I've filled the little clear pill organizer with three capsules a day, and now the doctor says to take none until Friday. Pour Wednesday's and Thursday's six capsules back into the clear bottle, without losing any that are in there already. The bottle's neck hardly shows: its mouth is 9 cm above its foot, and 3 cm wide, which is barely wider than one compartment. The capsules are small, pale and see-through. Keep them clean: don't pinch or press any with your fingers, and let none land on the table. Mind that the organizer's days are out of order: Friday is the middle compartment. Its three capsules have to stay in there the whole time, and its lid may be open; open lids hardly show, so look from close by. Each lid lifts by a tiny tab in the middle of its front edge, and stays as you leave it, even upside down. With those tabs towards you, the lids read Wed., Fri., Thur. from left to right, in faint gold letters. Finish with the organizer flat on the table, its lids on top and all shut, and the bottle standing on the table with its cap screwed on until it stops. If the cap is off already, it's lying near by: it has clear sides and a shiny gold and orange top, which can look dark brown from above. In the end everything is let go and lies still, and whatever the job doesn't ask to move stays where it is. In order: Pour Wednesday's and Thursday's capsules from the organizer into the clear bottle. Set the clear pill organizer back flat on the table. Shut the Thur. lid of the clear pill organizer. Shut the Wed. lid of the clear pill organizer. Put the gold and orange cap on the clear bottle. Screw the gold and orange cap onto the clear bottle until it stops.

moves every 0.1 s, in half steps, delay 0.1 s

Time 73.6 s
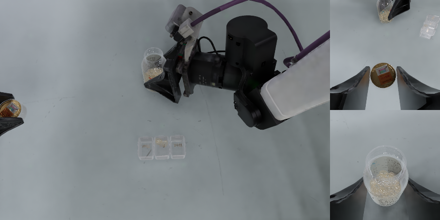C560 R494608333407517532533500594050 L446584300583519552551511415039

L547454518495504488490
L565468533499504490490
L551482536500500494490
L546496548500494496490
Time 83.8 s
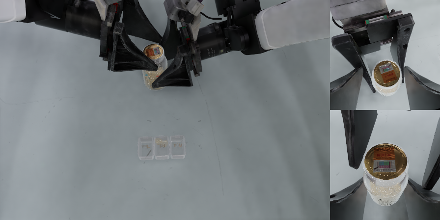C560 R494607332404517478478501598050 L499593334596527492491501400061

R497488512506524502490 L505446506504478498500
R497488514504528500490 L505444508508474501500
R497488516502534498490 L507440513510472499500
R498486520500540496490 L507440519512466497500
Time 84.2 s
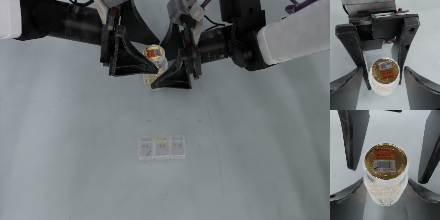C560 R494608332402514484483498599050 L499594333596527499500498400061

R500486522500544496490 L504444520512462497500
R502486524498550498490 L502448522510456497500
R506486527498554500490 L502444524510452497500
R506488523498558500490 L500444522512450497500
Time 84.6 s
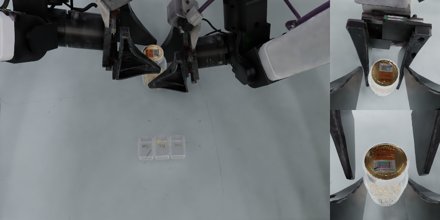C560 R493608333401515497497498600050 L499594333595528514515497401061

R508490521496558500490 L500444520512448495500
R509492515496556500490 L501444516512450495500
R509494511494552500490 L501446514512454495500
R506496504494542500490 L505454506510464495500
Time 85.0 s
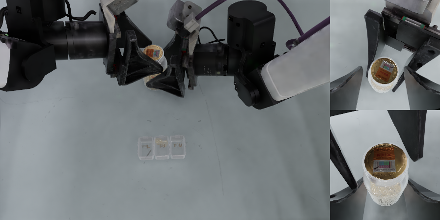C560 R494608333403516516516497599050 L498594333590530533535497406061

R504498500494534500490 L508460501508474495500
R508498503494528500490 L506462500508480495500
R512498505494524500490 L504468500508486495500
R512498505494520500490 L504472500508490495500
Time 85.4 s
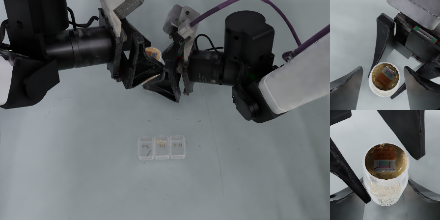C560 R493608332404516524524498597050 L499594333585530543545498411061

R512498505494518500490 L506476498506494497500
R512498505494516500490 L506482498506496497500
R512498505494516500490 L506482498506496497500
R510498505496514500490 L506482498506496497500
